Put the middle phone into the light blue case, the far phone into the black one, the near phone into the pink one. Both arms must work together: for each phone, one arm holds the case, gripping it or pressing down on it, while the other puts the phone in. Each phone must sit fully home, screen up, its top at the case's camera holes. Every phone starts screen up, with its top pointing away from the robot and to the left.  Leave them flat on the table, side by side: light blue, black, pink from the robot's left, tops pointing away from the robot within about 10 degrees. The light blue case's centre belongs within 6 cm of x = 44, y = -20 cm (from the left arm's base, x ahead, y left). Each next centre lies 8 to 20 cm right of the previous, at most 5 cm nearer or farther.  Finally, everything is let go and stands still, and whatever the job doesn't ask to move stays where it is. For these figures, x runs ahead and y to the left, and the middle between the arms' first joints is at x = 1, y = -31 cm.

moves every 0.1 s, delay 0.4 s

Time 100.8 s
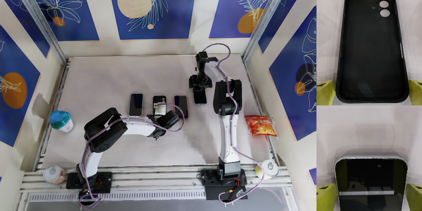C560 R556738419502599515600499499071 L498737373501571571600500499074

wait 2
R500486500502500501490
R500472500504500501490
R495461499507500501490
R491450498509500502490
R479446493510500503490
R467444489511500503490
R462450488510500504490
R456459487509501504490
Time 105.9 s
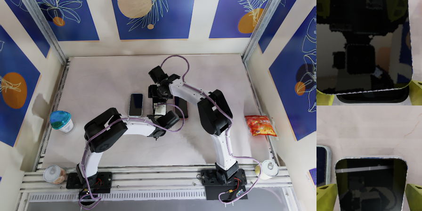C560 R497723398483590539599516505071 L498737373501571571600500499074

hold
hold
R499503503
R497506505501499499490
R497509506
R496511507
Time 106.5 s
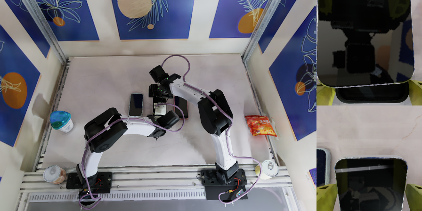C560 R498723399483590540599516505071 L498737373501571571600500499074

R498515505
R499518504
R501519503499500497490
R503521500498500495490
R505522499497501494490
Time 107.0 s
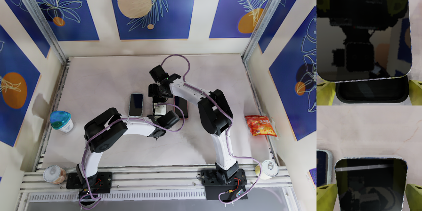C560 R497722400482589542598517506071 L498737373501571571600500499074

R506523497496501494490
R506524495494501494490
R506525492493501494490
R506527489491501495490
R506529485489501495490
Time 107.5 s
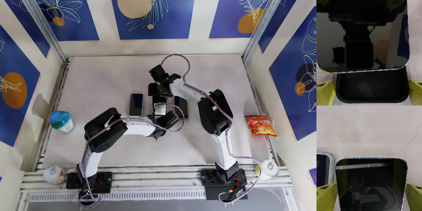C560 R497722401483588544598516507071 L498737373501571571600500499074

R506530482487501495490
R506532479486501496490
R505533478485501497490
R503532477484501497490
R503531479485501497490
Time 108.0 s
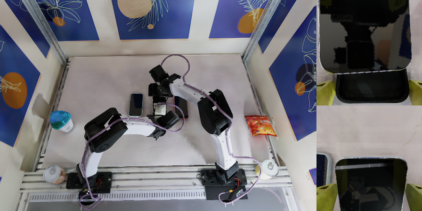C560 R498723401484589543599515506071 L498737373501571571600500499074

R503531481486502495490
R502529484488502494490
R501527486490502493490
R502525487490502492490
R503525488490503491490
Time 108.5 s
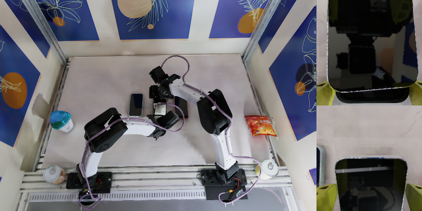C560 R499726398486592537599513505071 L498737373501571571600500499074

R503525488490503490490
R503525488490502490490
R502524487490502491490
R502522486491502492490
R502520485492501493490
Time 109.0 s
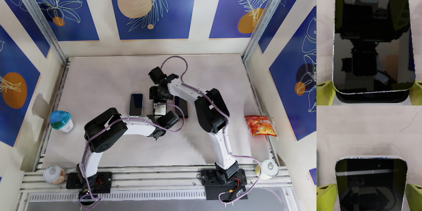C560 R499728398489593534599511503071 L498737373501571571600500499074

R502519485492501493490
R502519485492501493490
R502519485492501494490
R502517485493500495490
R504512488494500496490
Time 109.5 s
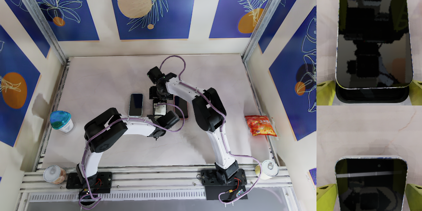C560 R499730399492594533600508501071 L498737373501571571600500499074

R504506494496500497490
R504502498
R504501498
R503501498
R503501498
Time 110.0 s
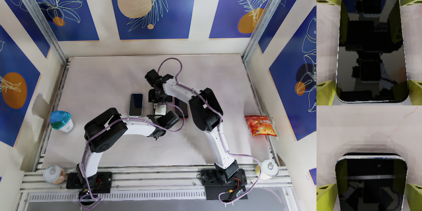C560 R499734396496596527600504501071 L498737373501571571600500499074

R503501498
R503501499
R502500500
hold
hold
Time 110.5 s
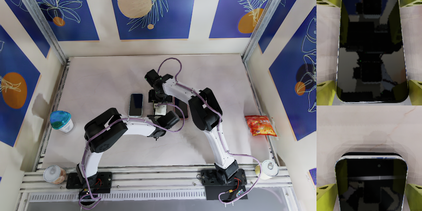C560 R499734395497596526600503501071 L499737372501571571600500498074

R500500500500500500514 L499499501
R500500500500500500507 L499498500
R500495502501500500505 L499498500
R498489507502501500500 L499498500
R497483510503501500500
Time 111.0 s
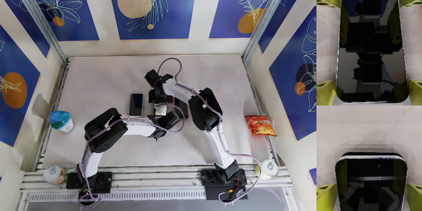C560 R499734395497597526600502501073 L499737372502571571600500498074

R497481512504501499500
R500493508502501498460
R502504504500501497460
R502512502499500497479
R501515502
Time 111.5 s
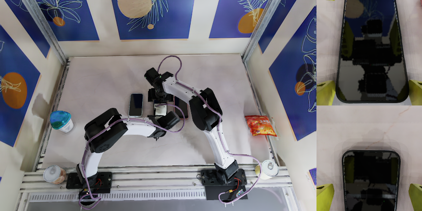C560 R499729396498596526600502500078 L499737372502571571600500498074

R500515504500500498500
R499517505
R499521505500500498500
R498522505
R498521505501500498500
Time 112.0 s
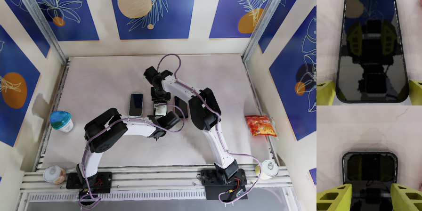C560 R500730395501597524600499500039 L499737372502571571600500498074

R498517506
R498507507
R498500508504501501500
R498495508504501502500
R498491507505500502500
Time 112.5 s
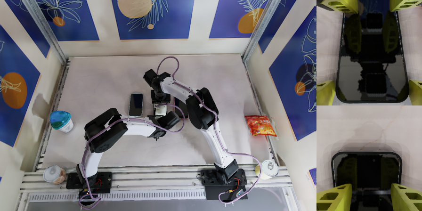C560 R500736394504598521600496500039 L499737372502571571600500498074

R497487507505500502500
R496484507506500503500
R496481508506500503500
R496479508507500504500
R496476508507500504500
R496474508507500504500
R496474508507500504500
R496474508507500504500
R497475508507501504500
R497476508507501504500
R497479508506500503500
R497488506504500502500
R498499503
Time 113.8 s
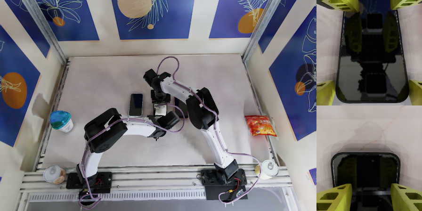C560 R500735395503598522600497500039 L499737372501571571600501498074

R499504502
R499503502
R499503502
R498503502
R498503501
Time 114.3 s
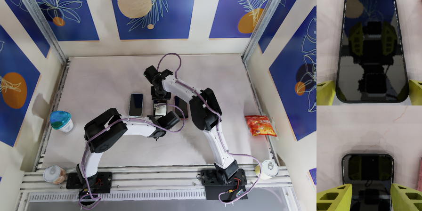C560 R500728396501596526600499500039 L499737372501571571600501498074

R498503502
R499503502
R499503502
R499503501
R499503501
R499503500
R499504500
R500504500
R500504500
R500504499
R500504499
R501503499
R501502499
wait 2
R507492506501500501521 L501499501500500500519
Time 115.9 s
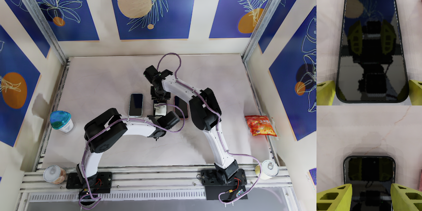C560 R500729397501596527600499500039 L499737372501571571600501498074

R513484512503500502521 L501499501500500499519
R524479512504500502519 L501497501500500499515
R533473510505500502508 L501496500
R540471501506500502508 L500491500501500499500
R543469494506499502505 L500485500501500498500
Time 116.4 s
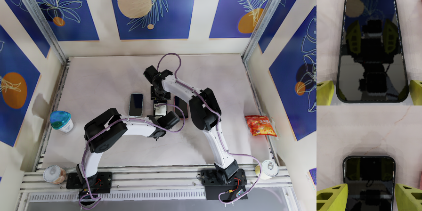C560 R500729397501596527600499500059 L499736372501570571600500498092

R533471494507498503500 L500486500
R532474495507498503500 L498482499501500498500
R534478493507498503500 L497481498501501498500
R531481492505498502500 L496483498
R533479492506498503508 L485485496500501499500
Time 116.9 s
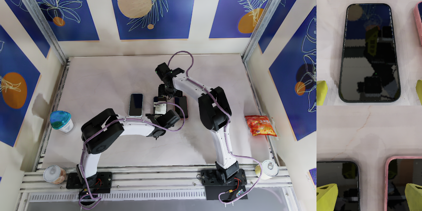C560 R516725398502596529600498498071 L499730373504568573600496499092

R534477493507497503508 L474491494
R530480491506497503500 L471499493497501503500
R528480492505497503500 L465505492495502504500
R525481493505497504500 L461510489494503506500
R527484490505497504500 L455514486492505506500
